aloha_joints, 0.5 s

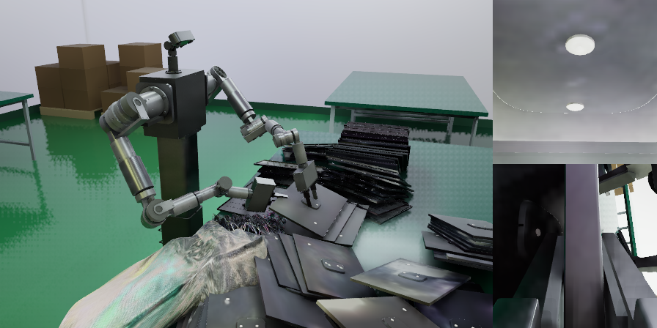R joints 127 -75 -148 -91 -3 30 -32, 512 -8 121, 78 58 -24, 34 -7 94, 10. L joints -137 -111 149 -50 -16 83 129, 626 40 108, 30 -1 -95, 12 99 3, 71. Camera 944 -1677 905, -32 88 -34, 94 34 0
[-2.390, -1.938, 2.596, -0.872, -0.272, 1.442, 2.251, 0.89, 2.211, -1.305, -2.586, -1.586, -0.048, 0.522, -0.567, 0.12]

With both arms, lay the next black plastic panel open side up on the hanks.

[-2.397, -1.940, 2.595, -0.872, -0.272, 1.449, 2.250, 0.70, 2.301, -1.237, -2.640, -1.583, 0.168, 0.432, -0.628, 0.09]
